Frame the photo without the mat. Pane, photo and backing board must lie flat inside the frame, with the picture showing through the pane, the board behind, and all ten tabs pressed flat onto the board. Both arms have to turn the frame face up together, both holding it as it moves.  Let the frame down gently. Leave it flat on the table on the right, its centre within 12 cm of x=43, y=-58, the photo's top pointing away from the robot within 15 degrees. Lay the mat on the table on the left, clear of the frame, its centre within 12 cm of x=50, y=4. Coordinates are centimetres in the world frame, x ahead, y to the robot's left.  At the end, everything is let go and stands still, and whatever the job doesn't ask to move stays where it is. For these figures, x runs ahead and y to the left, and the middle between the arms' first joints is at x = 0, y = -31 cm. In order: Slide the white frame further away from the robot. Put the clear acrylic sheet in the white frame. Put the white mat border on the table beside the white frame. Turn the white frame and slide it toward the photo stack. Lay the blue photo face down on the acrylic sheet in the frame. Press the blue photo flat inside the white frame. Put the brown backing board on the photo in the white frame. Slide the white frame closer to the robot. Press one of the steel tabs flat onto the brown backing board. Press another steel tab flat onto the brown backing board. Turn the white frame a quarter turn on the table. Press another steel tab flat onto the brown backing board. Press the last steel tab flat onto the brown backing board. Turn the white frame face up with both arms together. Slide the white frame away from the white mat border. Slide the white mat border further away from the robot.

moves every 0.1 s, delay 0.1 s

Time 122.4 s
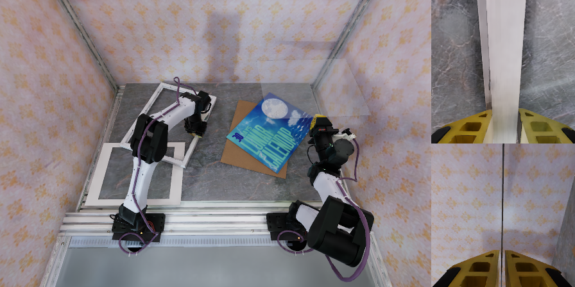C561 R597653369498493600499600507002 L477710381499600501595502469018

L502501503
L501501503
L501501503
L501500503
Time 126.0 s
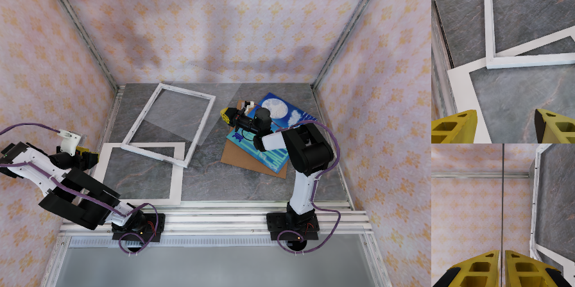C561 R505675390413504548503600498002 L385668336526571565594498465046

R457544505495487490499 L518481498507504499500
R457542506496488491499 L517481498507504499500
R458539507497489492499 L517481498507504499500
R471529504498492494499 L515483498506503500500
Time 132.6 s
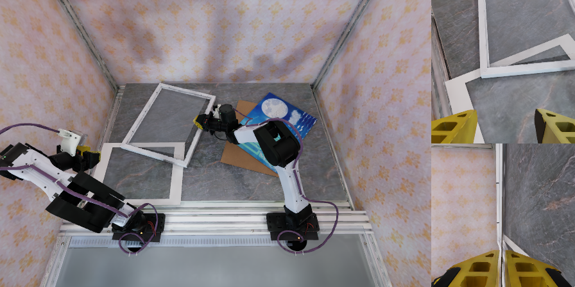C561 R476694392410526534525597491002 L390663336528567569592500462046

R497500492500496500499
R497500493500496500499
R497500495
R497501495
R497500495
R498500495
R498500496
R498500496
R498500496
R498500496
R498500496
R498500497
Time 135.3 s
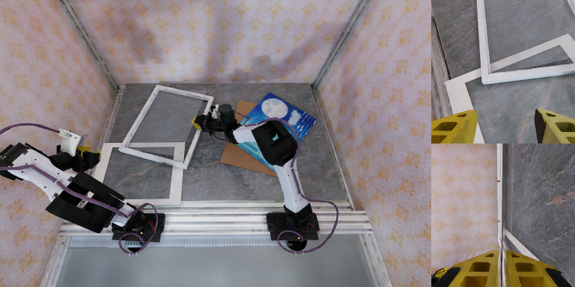C561 R473695391407524528523597492002 L390663336528567569592500462046

R493512516504505506499
R495510515503505505499
R498508514502505504499
R500506514502506503499
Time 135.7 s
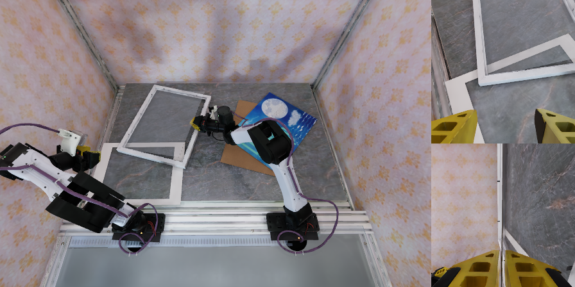C561 R471697392406521527520598493002 L390663336528567569592500462046

R500506514502506503499
R500506513502506503499
R501506514502506503499
R502504513502506502499
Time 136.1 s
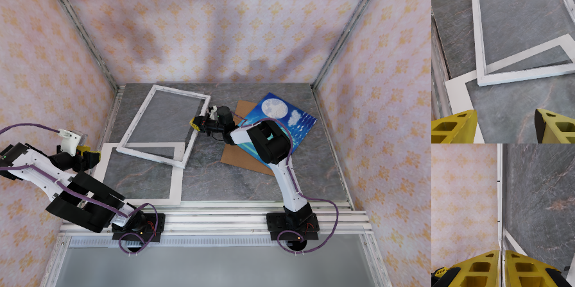C561 R470698392406520527519598494002 L390663336528567569592500462046

R503502511501505502499
R504500510501505501499
R504499509501505500499
R504498508501504500499
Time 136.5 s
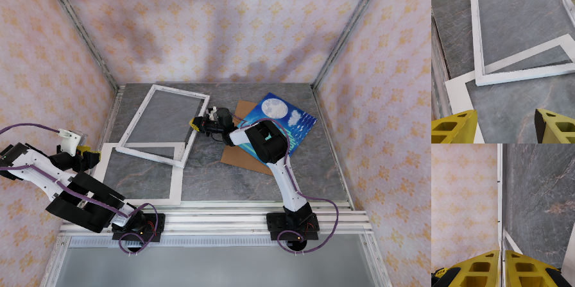C561 R470699393406518528517598494002 L390663336528567569592500462046

R504498508501504500499
R504498507501503500499
R503498506501503500499
R502499504
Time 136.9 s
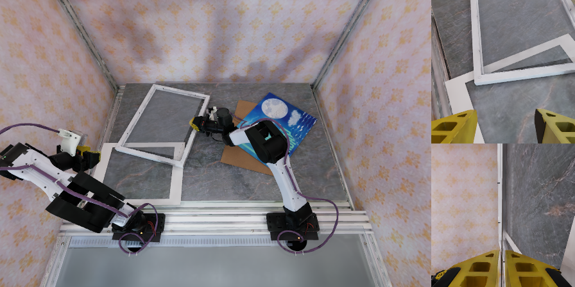C561 R470699393406518529517598494002 L390663336528567569592500462046

R501499503
R501499502
hold
hold
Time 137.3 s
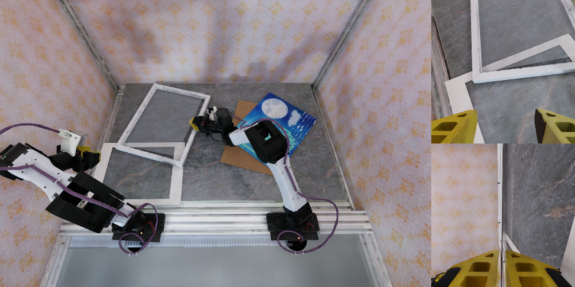C561 R470699394406518531517598493002 L390663336528567569592500462046

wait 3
R502508499496500492514
R502517497492500484511
R503518495490499478512
R502511491490497476500
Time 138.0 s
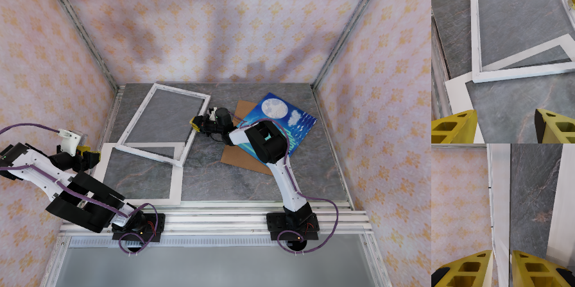C561 R471702395409525533523597490013 L390663336528567569592500462046

R504512487488496474507
R505512484487496474505
R505512482487496475506
R505512480487496475500
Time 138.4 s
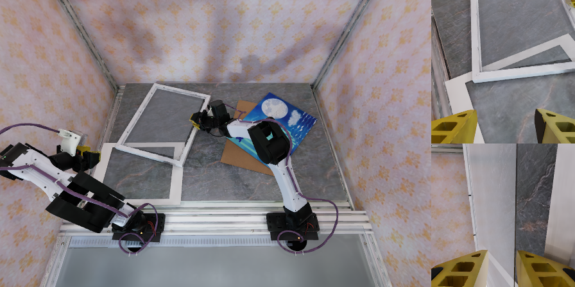C561 R471703398417544533541590483020 L390663336528567569592500462046

R506512479487495476506
R506512478487495476505
R503511478487494479505
R500514477487493480500
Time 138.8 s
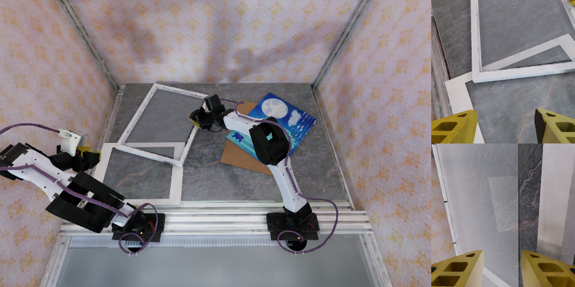C561 R472702399429563530558578476028 L390663336528567569592500462046

R498518478488493482500
R496517480489493484500
R493510482492493491500
R490502485496493498500
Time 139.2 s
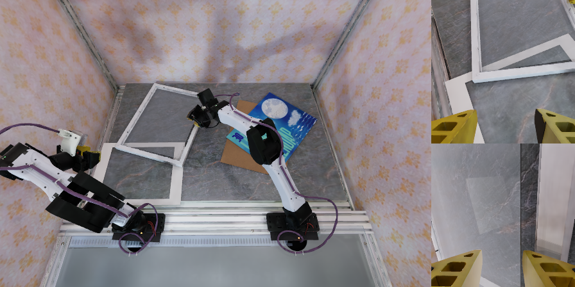C561 R471704399439575527570566472029 L390663336528567569592500462046

R495500483497493501500
R499500482497493502500
R504501479496493501500
R508498478496493501500
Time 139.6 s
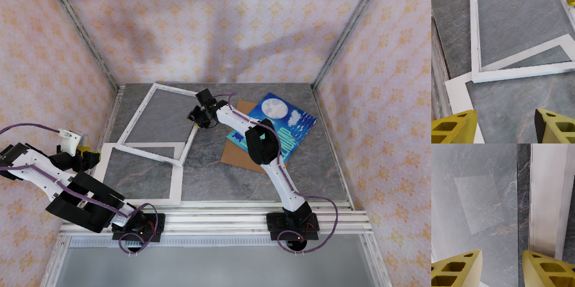C561 R471705399441576526571564472029 L390663336528567569592500462046

R514486476495493501500
R518475473494493500500
R526470473495493501500
R532465476497494501500 L499500500
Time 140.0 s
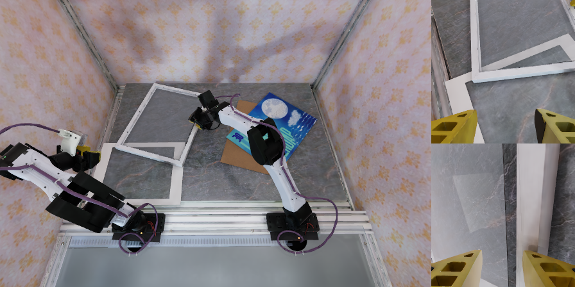C561 R474705396442578525573563473029 L390663336528567569592500462046

R546468474499492501500 L510504506499505500500
R556473472499490500500 L522508511498509500500
R540480474499489501500 L520508510498508501500
R517481480499490503500 L511505506499504501500
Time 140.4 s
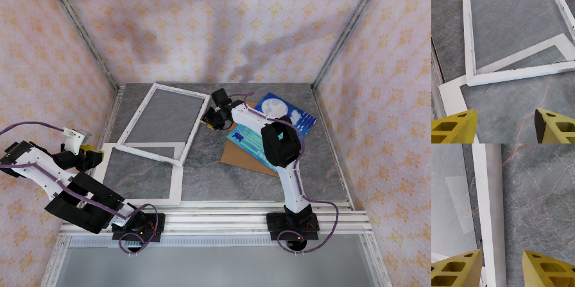C561 R491700393446580525576559472029 L393665338533567566590498457046

R497484481498490504500
R491487477497490505500 L497498500501499503500
R491488477496491505500 L498498500
R490487477496491505500 L499498500
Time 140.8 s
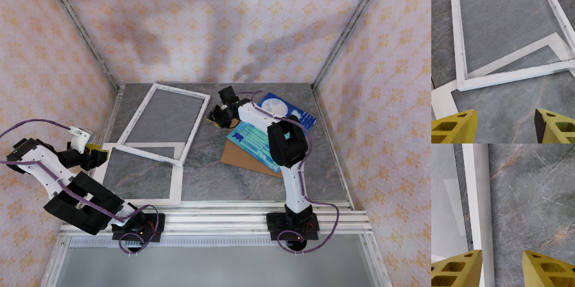C561 R496699394447580527576559474029 L395666339535568565589498454046

R491488479496492505500 L499498500
R493489484497494504500 L500498499
R496493490497497503500
R499499495498499501500
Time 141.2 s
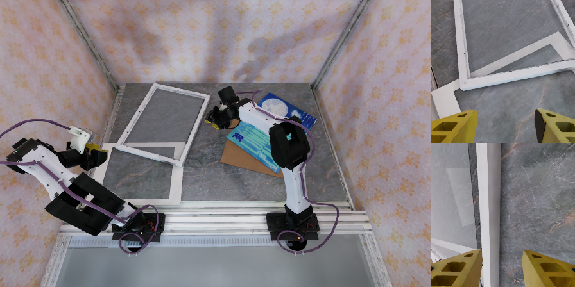C561 R494696390442579522576562478029 L395666339534568565589499455046

R501503497
R501503499
hold
R500500502
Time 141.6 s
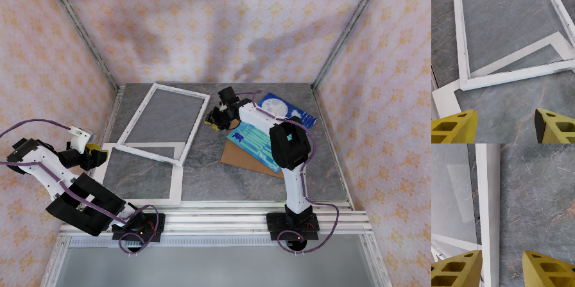C561 R494696388442579519576562478029 L395665339533568565589500455046

R500500502
R500500502
R500500502
R500500502
R500500502
R500500502
R500499502
R500500502
R526502496500500498500 L516506509496506501500
R552504490500499496500 L533511517492511501500
R573505485500499495500 L554517528490518503494
R584500490501499496500 L563519533489521505494
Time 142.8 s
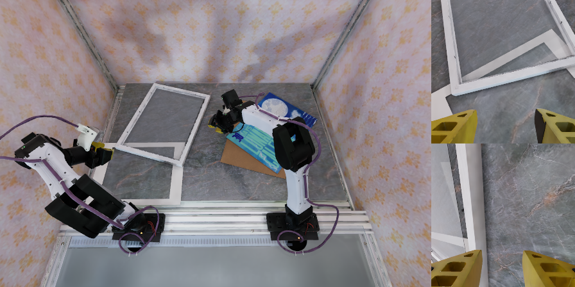C561 R501698384444581518578559477029 L402667342539571559585498447045

R583500488501499497500 L566520536491520507493
R578504482499498498500 L565520539493518508500
R576508476497498498500 L565523541494513508495
R576508475497499499500 L565525545495510508500
